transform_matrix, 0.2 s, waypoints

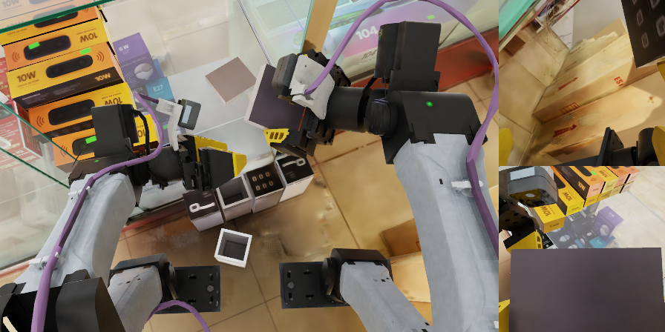R 259 -50 701, 40 75 -52, 91 -32 25, 87. L 212 31 620, 25 -94 -22, -53 -32 79, 93. Camera 2 16 1156, 33 -3 -94, -4 -100 2
right matrix: -0.019 0.914 0.405 0.259 0.579 -0.320 0.750 -0.050 0.815 0.249 -0.523 0.701; gripper: 0.087
left matrix: 0.812 -0.529 0.246 0.212 0.079 -0.318 -0.945 0.031 0.578 0.787 -0.217 0.620; gripper: 0.093

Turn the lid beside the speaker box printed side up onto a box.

right matrix: 0.388 0.839 0.382 0.250 0.340 -0.515 0.787 -0.056 0.857 -0.176 -0.485 0.703; gripper: 0.062
left matrix: 0.803 -0.551 0.226 0.214 0.069 -0.291 -0.954 0.028 0.591 0.782 -0.196 0.627
